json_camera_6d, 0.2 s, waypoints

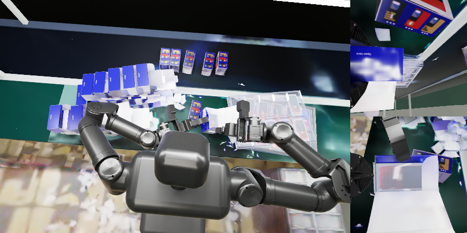R 211 73 998, -42 10 90, 90 16 41, 0. L 154 26 1062, 85 -21 49, 42 -31 -85, 55. Camera 1122, 1 -33 -94
{"right": {"position": [0.211, 0.073, 0.998], "rotation": [0.107, -0.982, 0.157, 0.900, 0.163, 0.405], "gripper": 0.000}, "left": {"position": [0.154, 0.026, 1.062], "rotation": [-0.330, -0.927, 0.179, 0.419, -0.314, -0.852], "gripper": 0.055}}

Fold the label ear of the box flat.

{"right": {"position": [0.209, 0.055, 1.010], "rotation": [0.106, -0.982, 0.159, 0.901, 0.163, 0.403], "gripper": 0.000}, "left": {"position": [0.154, 0.026, 1.062], "rotation": [-0.331, -0.927, 0.179, 0.417, -0.313, -0.853], "gripper": 0.048}}
